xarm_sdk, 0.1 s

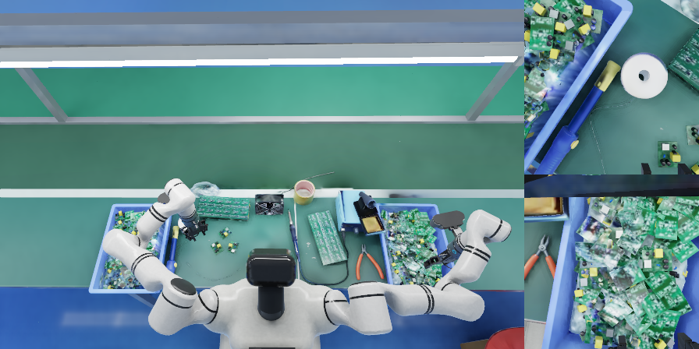R 189 -579 151, 0 0 -100, 19 -98 0, 62. L 295 266 143, 0 0 -100, 57 -82 0, 33. Camera -149 9 1279, 53 2 -85, 1 -100 -1
right.set_servo_cartesian([189.4, -578.9, 151.2, -179.8, -0.2, 11.2])
right.set_gripper_position(850)
left.set_servo_cartesian([295.0, 266.0, 143.2, -179.9, -0.1, 35.0])
left.set_gripper_position(454)

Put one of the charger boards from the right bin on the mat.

right.set_servo_cartesian([199.1, -580.1, 148.1, -179.9, -0.1, 16.6])
left.set_servo_cartesian([295.1, 266.0, 143.2, -179.9, -0.1, 35.0])
left.set_gripper_position(470)
